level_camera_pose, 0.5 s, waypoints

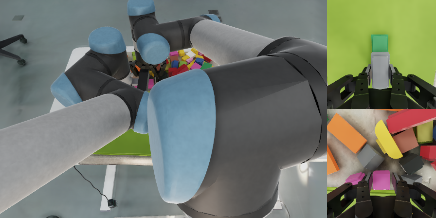R -72 592 551, 0 100 0, 100 0 2, 37. L -134 576 386, 0 100 0, -5 0 -100, 30. Camera 625, -3 82 57, 100 3 0
R482648388500600500600500502037 L467644347500600500495500400030

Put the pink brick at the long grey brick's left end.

R482648388500600500600500502033 L467645347500600500495500400000
